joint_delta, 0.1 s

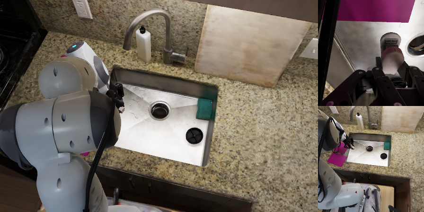R joints 11 16 3 -128 -23 128 144, 479 64 28, -15 -34 -93, 93 -37 -2, 26. Camera -3 -165 1023, 46 5 -89, 12 -99 0

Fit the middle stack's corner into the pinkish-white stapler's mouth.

R497499499480507531513474
